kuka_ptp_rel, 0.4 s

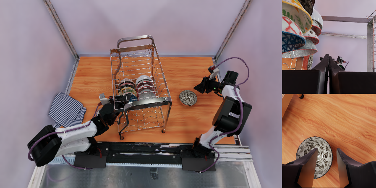R joints -25 95 61 -22 -56 -32, 378 -337 125, 63 62 -46, 55 -78 -29, 35. L joints -48 59 15 39 -30 -94, 271 92 192, 95 -29 -11, 11 -1 99, 0. Camera -178 -5 961, 51 3 -86, 3 -100 -2

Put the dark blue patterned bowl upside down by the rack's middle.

R: GRIP(35.9)
L: PTP_REL {A1 5.59, A2 -2.45, A3 4.59, A4 -18.15, A5 8.49, A6 -8.04}
L: GRIP(36.0)
